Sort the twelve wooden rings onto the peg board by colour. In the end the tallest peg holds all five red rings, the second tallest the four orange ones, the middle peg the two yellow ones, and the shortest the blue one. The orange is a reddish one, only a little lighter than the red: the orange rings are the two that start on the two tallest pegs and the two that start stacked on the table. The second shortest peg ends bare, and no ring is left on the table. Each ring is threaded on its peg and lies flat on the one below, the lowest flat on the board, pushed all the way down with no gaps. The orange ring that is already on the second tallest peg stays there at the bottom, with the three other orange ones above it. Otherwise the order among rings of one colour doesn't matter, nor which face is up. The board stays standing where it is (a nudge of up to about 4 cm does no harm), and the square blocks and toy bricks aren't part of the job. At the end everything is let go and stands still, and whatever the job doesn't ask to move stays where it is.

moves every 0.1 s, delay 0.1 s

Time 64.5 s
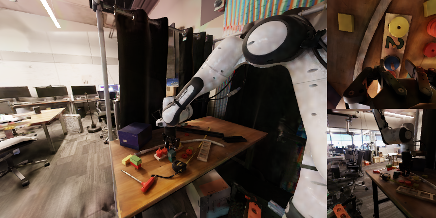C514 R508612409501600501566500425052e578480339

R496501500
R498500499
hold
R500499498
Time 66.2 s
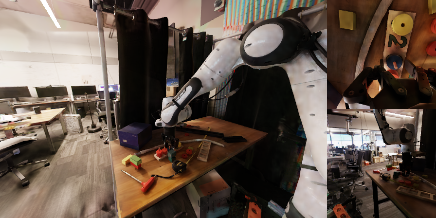C514 R507613409500600500566499425052e577481339

R500500500500500500460
R500500500500500500460
R500500500500500500461
R501500500500500500464
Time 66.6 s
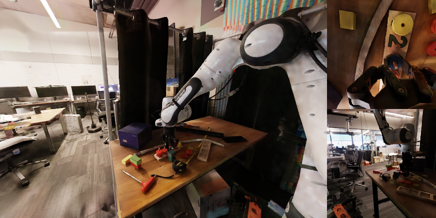C514 R507613409500600500566499425036e577481339

R501500500500500500464
R501500500500500500464
hold
R502496498
R503492496
R503484496
R503478497
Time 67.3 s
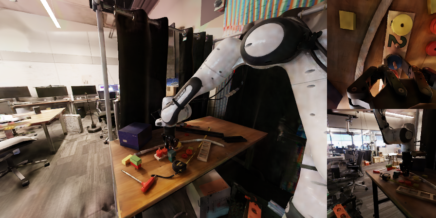C514 R507612409500600499566499425036e578480338

R503472497
R503469498
R510477505
R516486512
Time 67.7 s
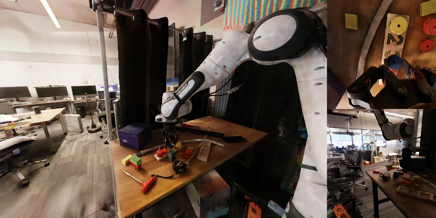C514 R507603408500600499566499425036e580478336

R521499517
R523508520
R519514515
R513517511
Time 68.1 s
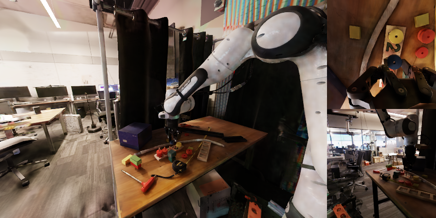C514 R513602414500600499565499424036e583477336

R506517506
R502514504
R500511504
R499509504
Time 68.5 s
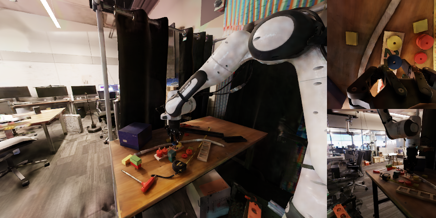C514 R515605414502600498566497425036e582478338

R498508505
R498508505
R498508505
R498507505
R498507505
R499507504
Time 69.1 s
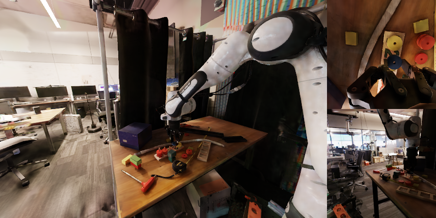C514 R515606414501600498566498425036e582478338

R500505503
R500503501
hold
R499499498
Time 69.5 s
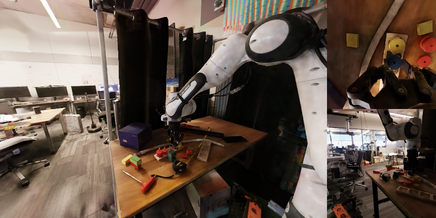C514 R515607415500600499566499425036e582479339

R499498499
R500498499
hold
R501498500
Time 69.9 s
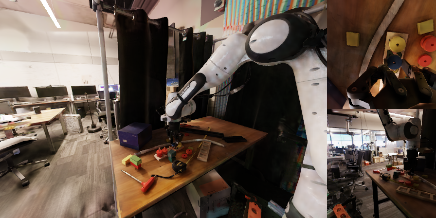C514 R515607415500600500566500425036e581479338

hold
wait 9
R502501498
R502502498
R502502498
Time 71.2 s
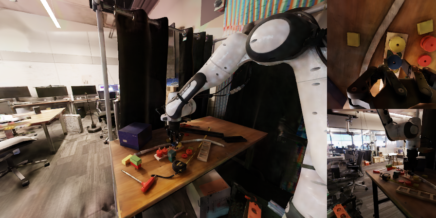C514 R515607415500600500566500425036e582479338

R501501499
R501501499
hold
hold
R500501501
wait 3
R500502501
R500502501
R500502501
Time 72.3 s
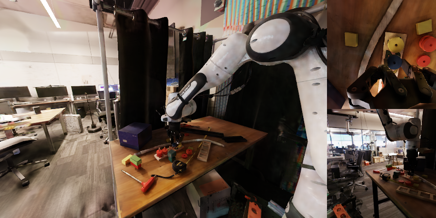C514 R515608415500600499566499425036e582479338

R500502501
R499502501
R499503501
R499504501
R499504501
R499504500
R500504500
R500504500
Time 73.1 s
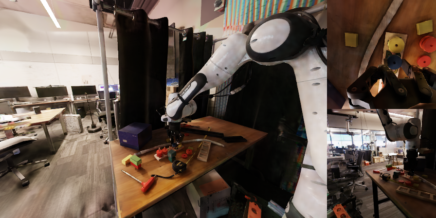C514 R515608415500600500566500425036e582479338

R500504500
R500504500
R499503501
R499501501
R498499501
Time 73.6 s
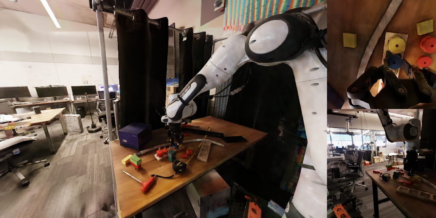C514 R516609414500600499566499425036e581479339

R498498501
R498498501
R498498501
R498498501
R498498501
R499498501
hold
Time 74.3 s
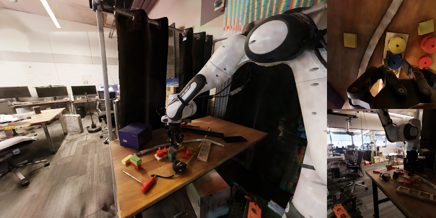C514 R515609415500600500566500425036e581479339

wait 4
R500504499
R499508500
R499512500
R499514500
R499512501
R498508502
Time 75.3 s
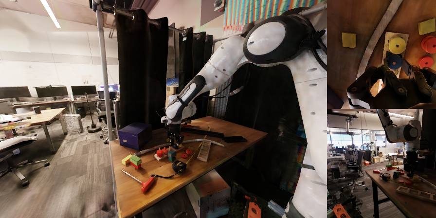C514 R516611414501600499566499425036e581480340

R498505502
R498503503
R498503503
R498503503
R499503502
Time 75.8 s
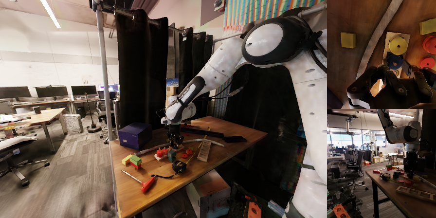C514 R515612415500600499566499425036e580480340

R499502501
hold
hold
hold
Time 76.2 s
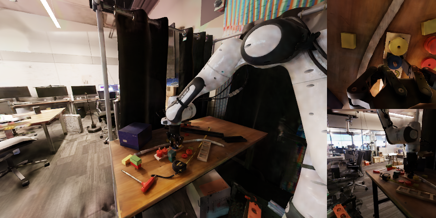C514 R515613415500600499566499425036e580481341

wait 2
R500500500500500500516
R500500500500500500516
R500499500500500500516
R500499500500500500510
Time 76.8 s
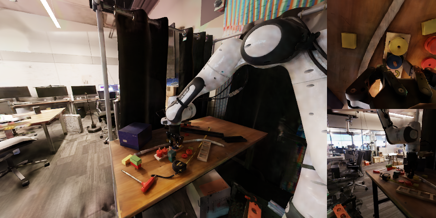C514 R515613415500600500566500425051e580481341

R502493498
R503487497
R511481501
R518476505
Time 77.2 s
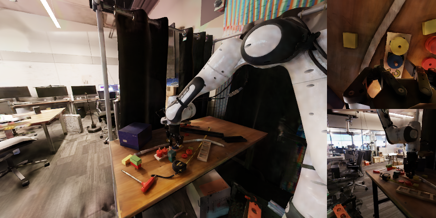C514 R514611416499600500566501425052e580480340

R526478509
R532482509
R529492506498497498500
R525500501498497498500
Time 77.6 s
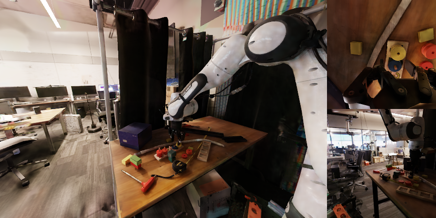C514 R520607421499600502564502423052e583479340

R518506496498497498500
R513509493498497498500
R510508494498497498500
R508507496499497499500
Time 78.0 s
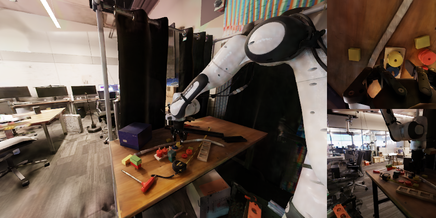C514 R522609421499600500564501423052e584479340

R506505497499497499500
R506503498500497499500
R505502499500497499500
R505502500500497500500
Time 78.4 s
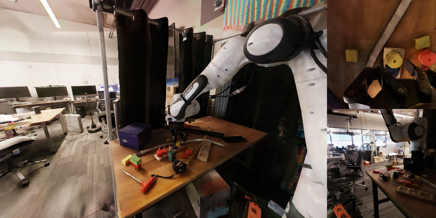C514 R523610421500600500564500423052e583479341

R505502500500497500500
R505502500500497500500
R505501500500497500500
R505501500500497500500
R504501500
R503501499
R501501498
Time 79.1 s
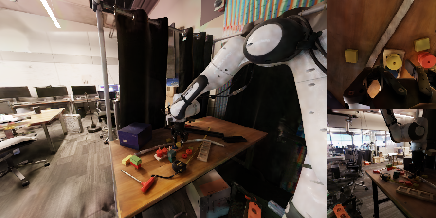C514 R524610421500600500566500425052e583479341

R500500497
R499500497
R499499498
R499499498
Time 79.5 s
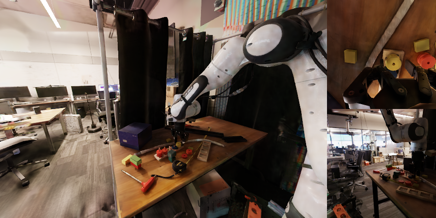C514 R524611421500600500566500425052e583479341

hold
hold
hold
hold
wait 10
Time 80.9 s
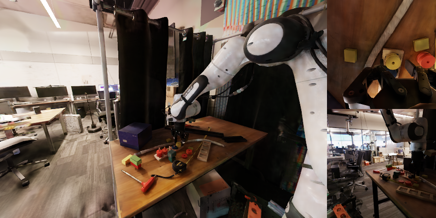C514 R524610421500600500566500425052e583479341

R500500500500500500460
R500500500500500500460
R500500500500500500460
R500500500500500500461
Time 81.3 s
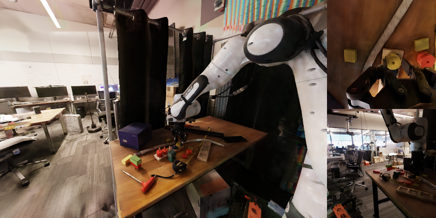C514 R524610421500600500566500425036e583479341

R500500500500500499464
R500500500500500499464
R500500500500500499464
hold
R501497500
R501495500
R501491500
R501487500
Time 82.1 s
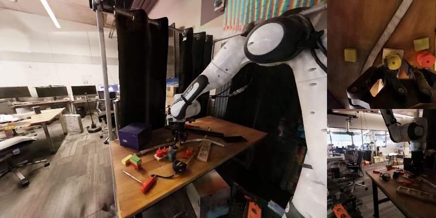C514 R523609421500600500566500425036e583479340

R494483494
R487481488
R476483479
R467486473
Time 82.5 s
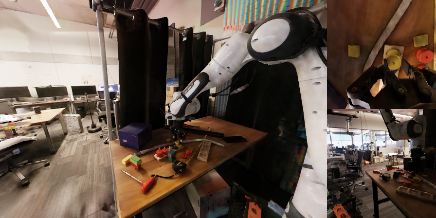C514 R520605418499600501566502425036e584478338

R466490473
R468494476
R476498484
R483501490
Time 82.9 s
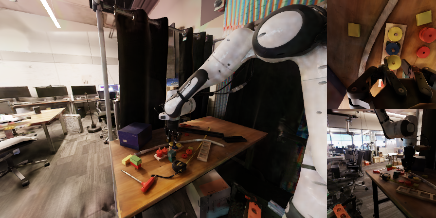C514 R509603409498600500566502425036e582477335

R492503497
R497504502
R499504504
R500505505
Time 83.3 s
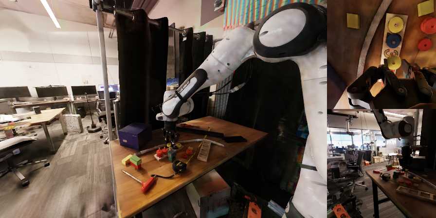C514 R507603407498600500566501425036e581477335

R500505505
R499505505
R499504505
R499504505
R499503505
R498502504
R499501503
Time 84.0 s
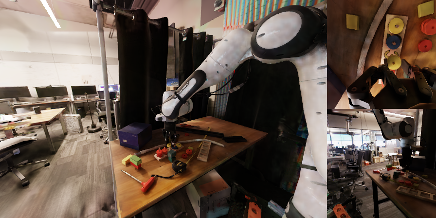C514 R507604408501600500566500425036e581478336

hold
hold
hold
hold
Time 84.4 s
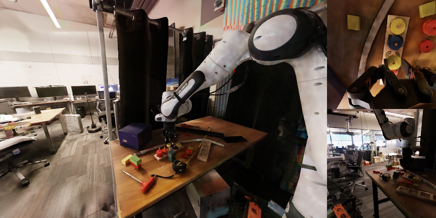C514 R507605409501600500566499425036e580478336

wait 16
R501501499
hold
R500502500
hold
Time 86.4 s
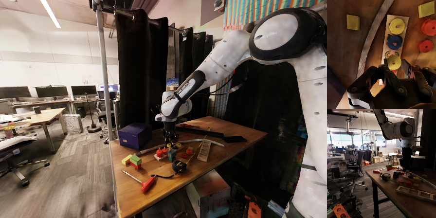C514 R507605409501600500566499425036e580478336

R499502501
R499502501
R499502501
R498502501
R498502501
R498502501
R498502501
R498502501
R498503501
R498503501
R498503501
R498504502
R498505501
R498505501
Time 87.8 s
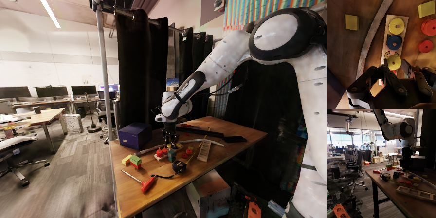C514 R507605408501600500566499425036e580478336

R499504501
R499504501
R499504501
R499504501
R499504501
R499504501
R499504501
R499504501
R499501500
R499497500
R499497500
R499496500
R499497500
R499498500
R499498500
hold
R499499500
hold
hold
hold
R499500500
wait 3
R499501500
hold
hold
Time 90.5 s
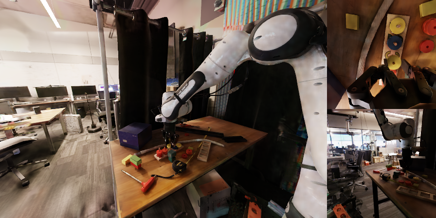C514 R507606408501600500566499425036e580479337

R500500501
R500500501
R500501501
hold
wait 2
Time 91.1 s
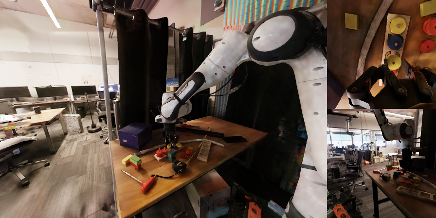C514 R507606408501600500566499425036e580479337

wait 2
R500504501
R500508501
R501513501
R501516500
R501516500
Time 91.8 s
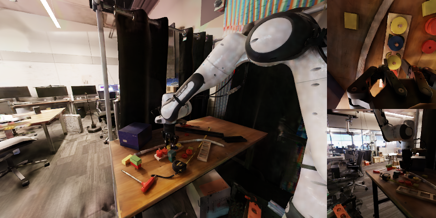C514 R507609409501600500566499425036e579480338

R501514500
R502509500
R502504500
R502501500
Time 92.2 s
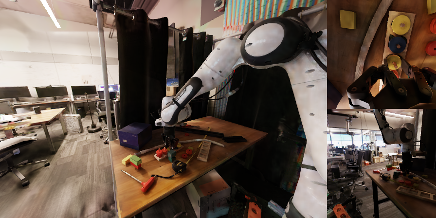C514 R507613409501600499566499425036e577481339

R502499500
R502499500
R502499500
R502499500
R502499500
R502500499
R502500499
R502500499
R502500499
R502499499
R502499499
R502499499
R502499499
R502499499
R502499499
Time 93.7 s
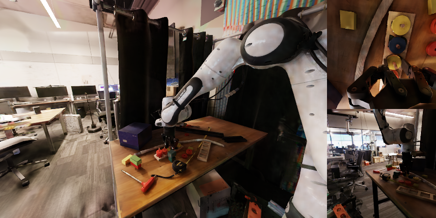C514 R507613409501600500566500425036e577481339

hold
hold
hold
hold
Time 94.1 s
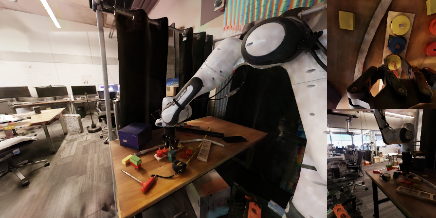C514 R507612409501600500566499425036e578481339

hold
R499500500500500500516
R499500500500500500516
R499500500500500500516
R499499500500500500510
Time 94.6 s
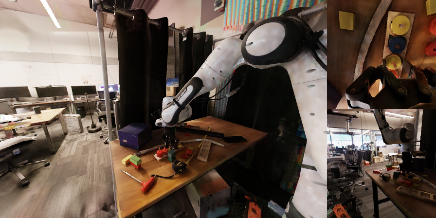C514 R507612409501600500566499425051e578481339

R501493499
R503487499
R513485505
R524485512
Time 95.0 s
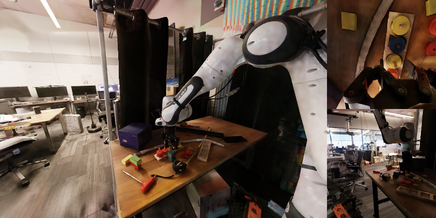C514 R507610409500600501566501425052e579480339

R535490518
R541494522
R540498521498497499500
R535501518497497499500
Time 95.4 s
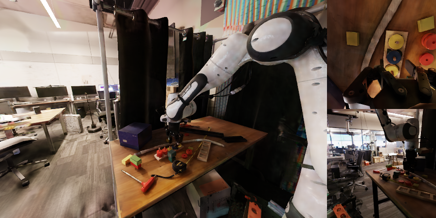C514 R517608417500600502564502423052e582478339

R525505511497497499500
R517508506497497500500
R508511501497497500500
R502513499498497500500
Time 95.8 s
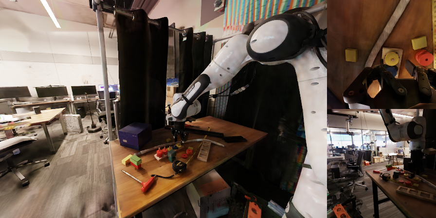C514 R524609420501600501564500423052e584478340

R499512500498497501500
R497511502499497501500
R495510503499497501500
R495509504499497501500
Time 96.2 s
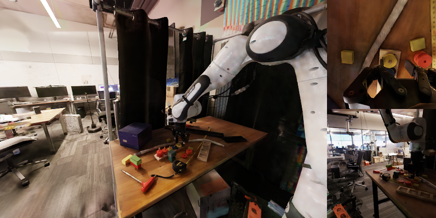C514 R525610419501600501564499423052e584479340

R495508505499497501500
R494507505499497502500
R494507505499497502500
R494507505499497502500
R494506505499497501500
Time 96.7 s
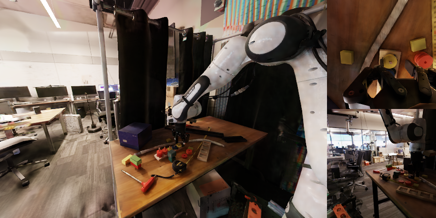C514 R525611419501600501565500424052e584479341

R494506505
R495504505
R496502504
R497500502
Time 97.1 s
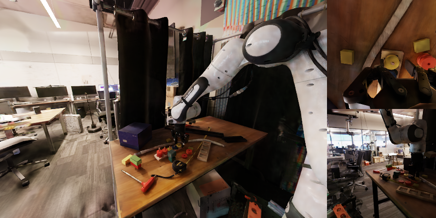C514 R524613420501600500567499425052e583480342

hold
R500498499
R500499498
R501499497
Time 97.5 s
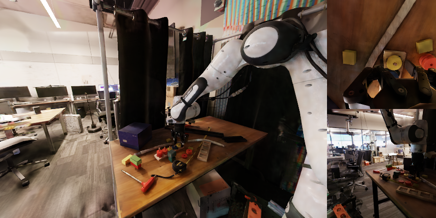C514 R523613421500600500567500425052e583480342

R501499497
R501499497
R501499498
R502499498
R502499498
R502499498
R501499498
R501499498
R501499498
R501499498
R501499498
R501499498
R501499499
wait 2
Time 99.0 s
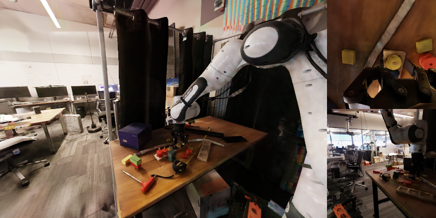C514 R524613421501600500567499425052e582480342

R500499499500501500460
R500500498500501500460
R500501498500501500460
R500501498500501500461
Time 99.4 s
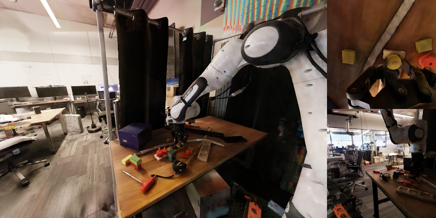C514 R524613421501600500567499425036e583480342

R500501499500501500464
R500501499500501500464
R500501499500501500464
hold
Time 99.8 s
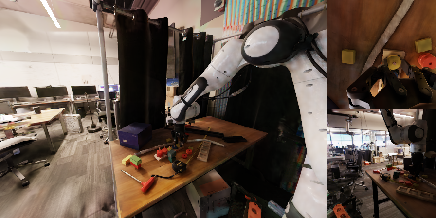C514 R524613420501600499566499425036e583480342

R501497498
R502492497
R501485497
R501478498
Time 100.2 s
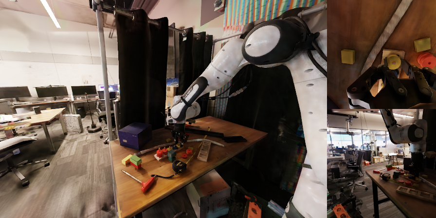C514 R524612420501600499566499425036e583479341

R493475494
R485476489
R472481481
R462487476
